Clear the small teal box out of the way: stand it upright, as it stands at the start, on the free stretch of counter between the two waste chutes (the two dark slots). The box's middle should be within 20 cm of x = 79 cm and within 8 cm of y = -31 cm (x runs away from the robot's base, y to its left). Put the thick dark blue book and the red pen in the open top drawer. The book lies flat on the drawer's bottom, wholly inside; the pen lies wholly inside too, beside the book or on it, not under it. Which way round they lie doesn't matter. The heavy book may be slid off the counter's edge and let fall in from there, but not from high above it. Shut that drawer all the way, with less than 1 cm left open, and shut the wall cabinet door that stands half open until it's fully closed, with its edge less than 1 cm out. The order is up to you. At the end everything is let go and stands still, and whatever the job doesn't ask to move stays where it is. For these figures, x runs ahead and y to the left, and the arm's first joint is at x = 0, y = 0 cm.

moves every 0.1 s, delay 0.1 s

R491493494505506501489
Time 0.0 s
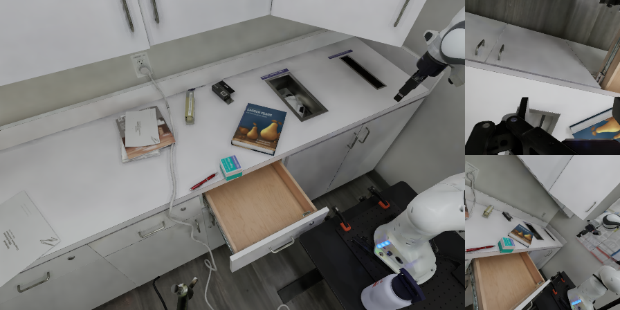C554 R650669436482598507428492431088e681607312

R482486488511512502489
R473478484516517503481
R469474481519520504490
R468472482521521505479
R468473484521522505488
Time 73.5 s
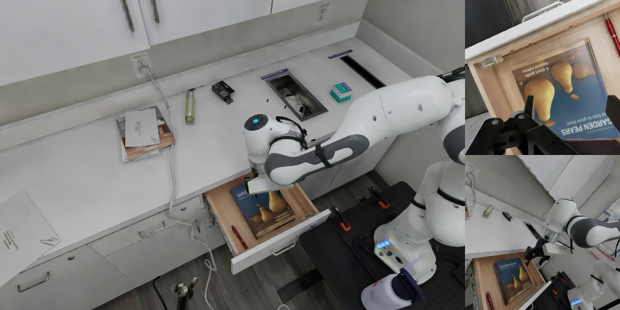C554 R536728368517598490402516486078e626604349

R518500482506471516500
R515498489506477513500
R511497494505481511500
R507496499504487509500
R504495502504492506500
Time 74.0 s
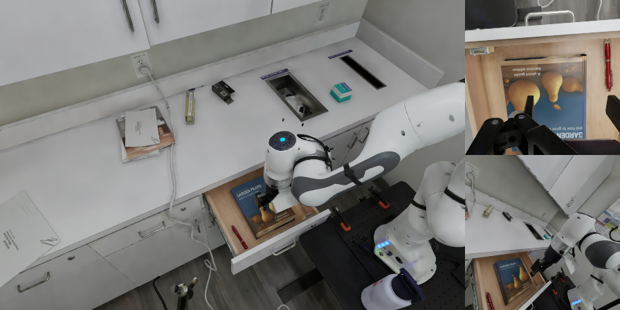C554 R541730360505600497409503459078e636601344

R502495504503495505500
R501495505503496504500
R500496505503496504500
R500496505503496504500
R501496504502497503500
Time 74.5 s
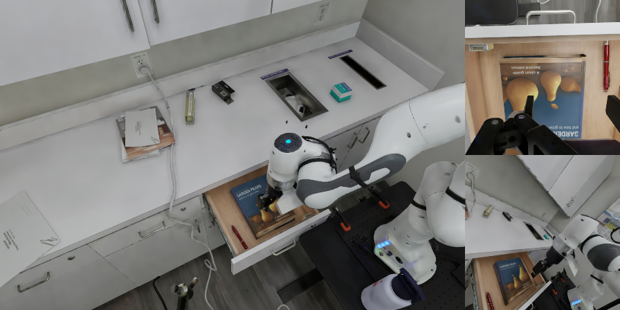C554 R542730360502600499410501456078e639600343

R501496503501498502500
R501497503
R500499502
hold
hold
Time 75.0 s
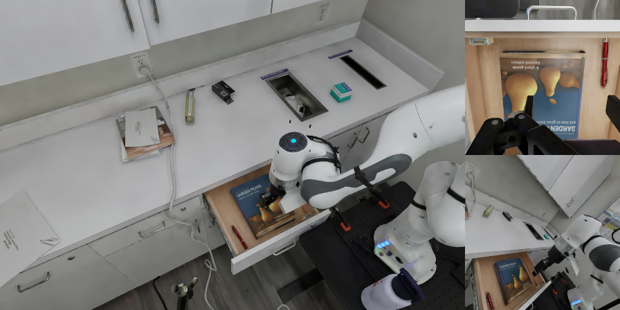C554 R542729361500600500411500454078e641599343

R499502500
R499502500
R499502500
R499501500
R499501500
R499501500
R499501500
R502506494
R505510487501500500500
R512519473502500501500
R519526462503501502500
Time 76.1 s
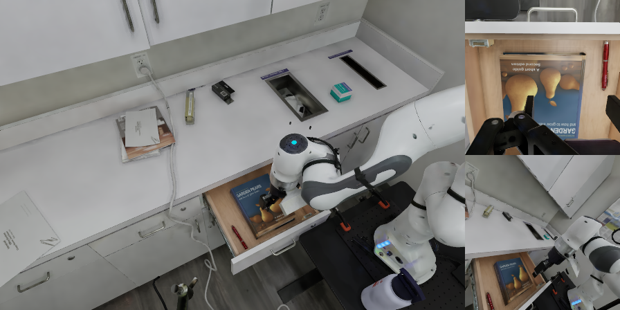C554 R543731359500600500412500453078e641599342

R527534447505501502500
R533539438506502503500
R532546442506502503500
R530552450506502504500
R519559470505503503500
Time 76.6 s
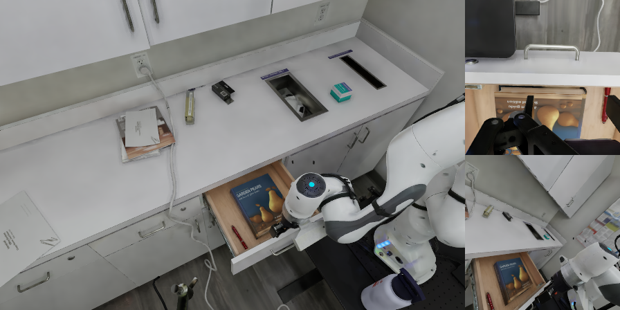C554 R553746338496600508413501451078e637601340

R510565484503503503500
R500563497502504502500
R494561505501504501500
R488543512501504501500
R482527515502503501500
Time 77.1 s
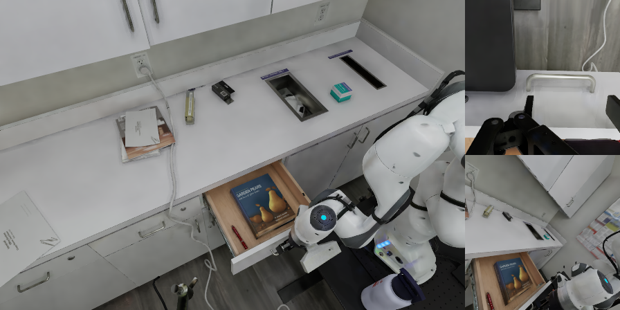C554 R557764336493599512413500451078e624605342

R480513517502503502500
R480504517502503502500
R480501521504502503500
R479500526505502503500
R473500538507502505500
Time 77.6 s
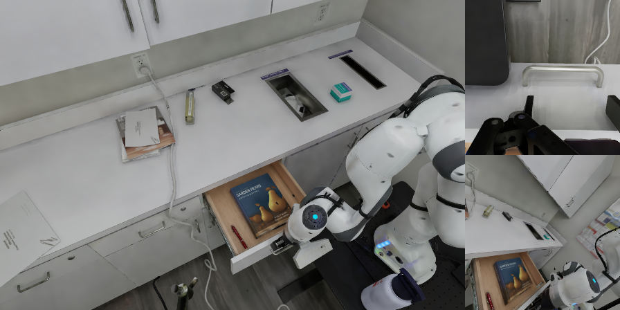C554 R554769342492598515412501452078e615609344

R468500548509502506500
R462500559511502507500
R458499567513502507500
R456499571513502507500
R455499572514502507500
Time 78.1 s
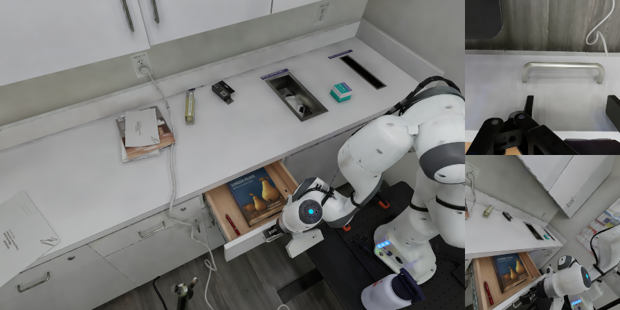C554 R546769356486596525412500452078e612611344

R455499572514502508500
R455499571515502508500
R455499570515502508500
R455500570515502508500
R455499569514502508500
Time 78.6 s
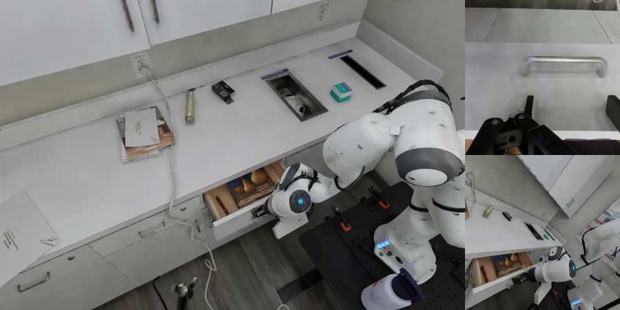C554 R535769379479590538412500452078e605616346

R455499569514502507500
R458499563511502506500
R461499558509502505500
R466498549506502504500
R471498541504502503500
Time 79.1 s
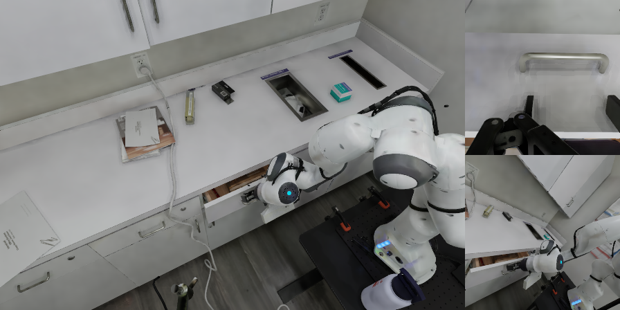C554 R523769400475584549412501453078e598623349

R476498532503501502500
R480499526
R482499522
R483499521
R485499517
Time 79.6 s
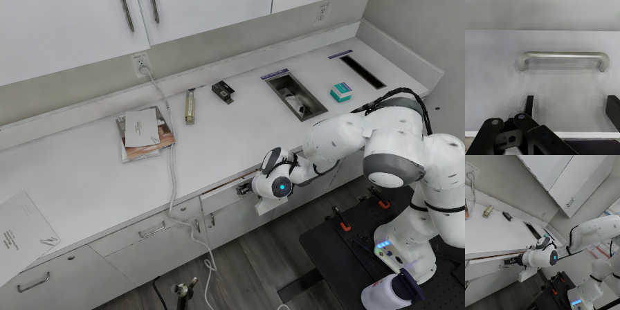C554 R520769406474582551412501453078e596626351

R486498514
R488498511
R489498509
R489498508
R489498508
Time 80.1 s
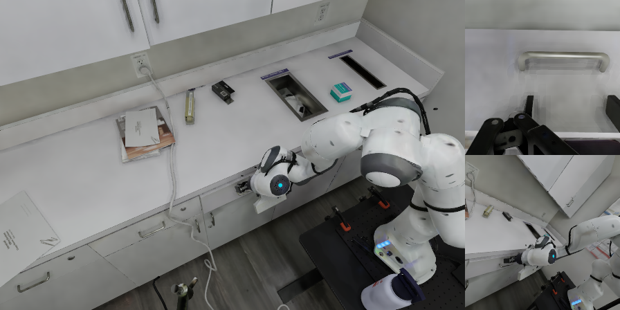C554 R519769408474582551412502453078e595627352

R490499507
R492499506
R494499506
R494499506
R495498506
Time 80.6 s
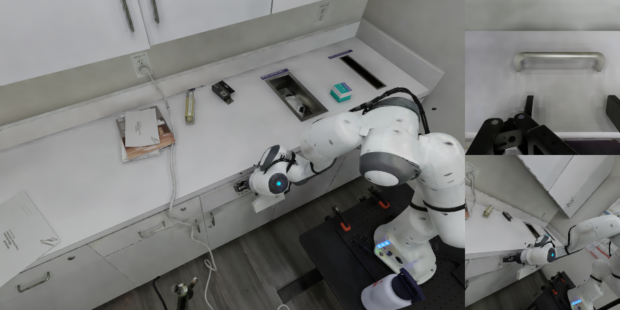C554 R517769409474582550411500454078e595627353

R495498506
R496498507
R496498507
R496498507
R496498507
R496498507
R496498507
R499494500500500500500
R502489494499500499500
R509479481496500498507
R518470468494500497507
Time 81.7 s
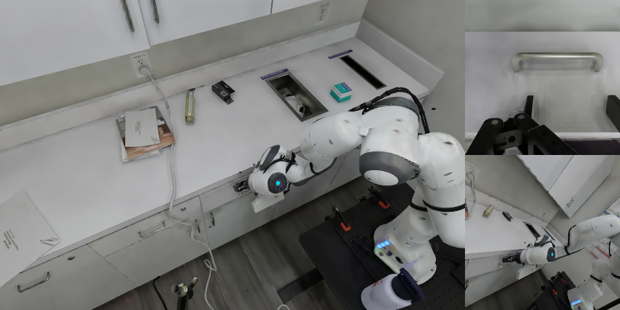C554 R517769408474583550411500454079e596626353

R530452455490500495508
R543439445487500493500
R552425449485501491500
R558416455485500489500
R559420463486500489500
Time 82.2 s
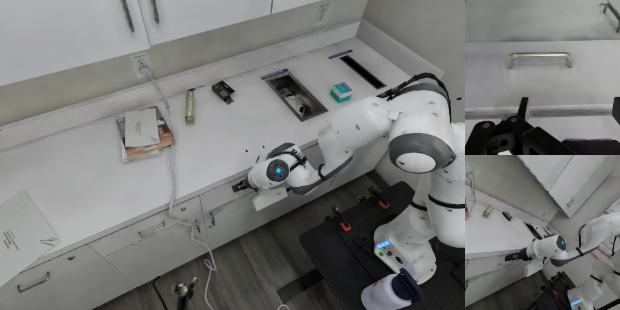C554 R519749396478591535411497454088e612614353

R558429466488499490500
R552449470491499491500
R545465473493499492500
R537484478495500493500
R531497482497500494500
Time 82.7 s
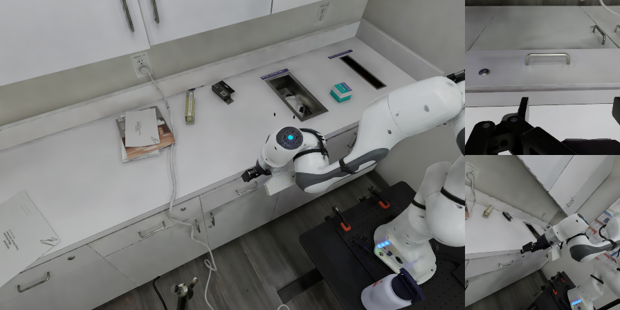C554 R528727390484595525412497453088e632602349

R526504485498501495500
R524507486498501495500
R522506487498501496500
R521505487499501496500
R518503489499501497500
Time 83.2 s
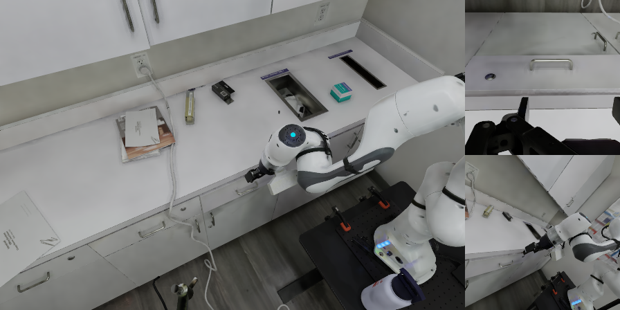C554 R530728389486596523412498453088e635601348

R513500492
R508498496
R503498499
hold
R498501501
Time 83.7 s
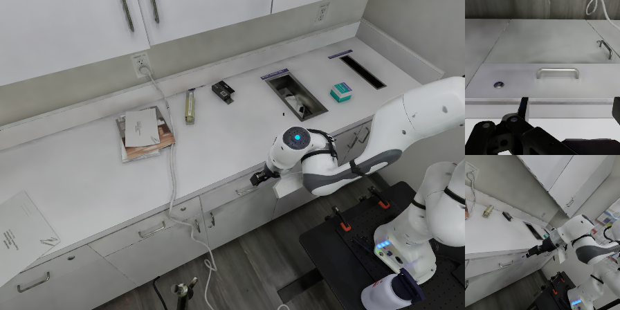C554 R535728386488597523412500453088e638600347

R497502501
R497502501
R497502501
R497502501
R497502501
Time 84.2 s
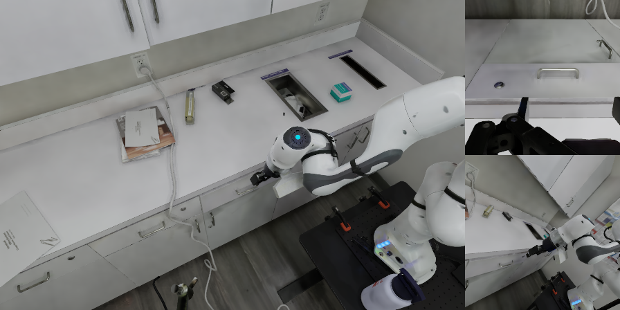C554 R535727386488597523411500454088e638600347

R497502501
R497502501
R497502501
R497501501
R497500501
R498500501
hold
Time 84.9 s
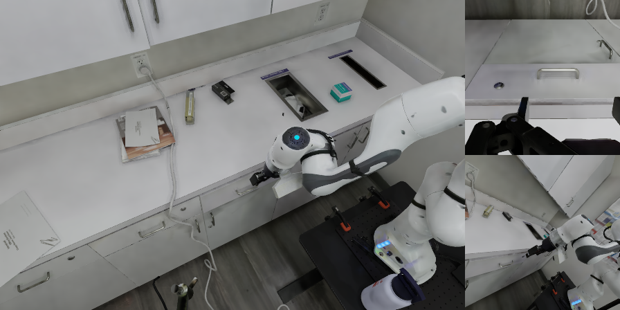C554 R534728386488597523411500454088e637601347

hold
hold
hold
hold
hold
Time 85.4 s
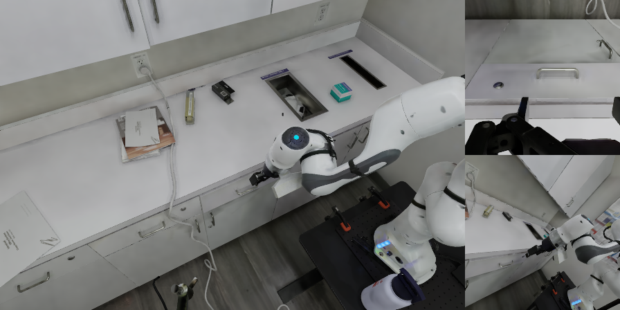C554 R534728386488597523411500454088e637601347

done
